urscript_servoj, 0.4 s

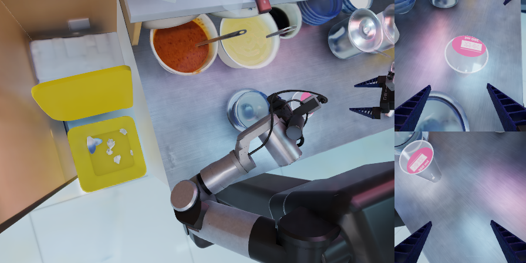R joints 29 -67 -31 -118 -102 74 -135, 243 -356 140, 28 51 -81, 73 -66 -17, 103. L joints -24 33 -38 -136 45 72 92, 258 -64 137, 20 -73 -65, -95 -32 7, 97. Camera 278 495 887, -1 -30 -96, -25 -92 29
servoj([0.5073, -1.1615, -0.5480, -2.0545, -1.7849, 1.2936, -2.3549]) # right
rq_move(2) # right
servoj([-0.4141, 0.5736, -0.6591, -2.3718, 0.7781, 1.2551, 1.5998]) # left
rq_move(17) # left

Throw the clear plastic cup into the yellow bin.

rq_move(0) # right
servoj([-0.4213, 0.5516, -0.7117, -2.3635, 0.7188, 1.2322, 1.6380]) # left
rq_move(14) # left
